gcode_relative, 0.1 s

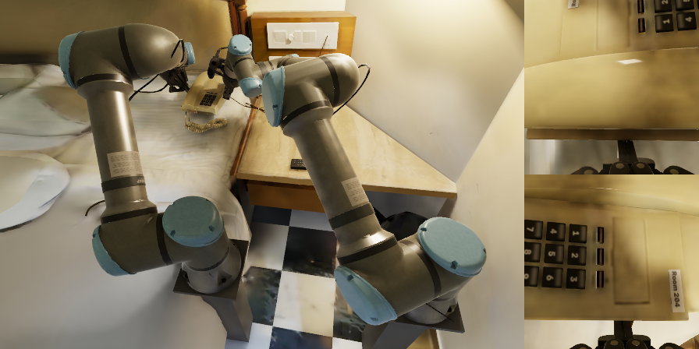R 731 385 124, 36 38 -85, 93 -13 34, 0. L 750 561 129, 27 -37 -89, -93 12 -34, 0. Camera -338 3 851, 65 17 -74, 16 -98 -8

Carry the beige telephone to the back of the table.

T1 G91 G1 X-1.5 Y-21.8 Z0.6 A0.0 B0.0 C0.0 S0.3
T2 G91 G1 X-1.8 Y-21.8 Z0.9
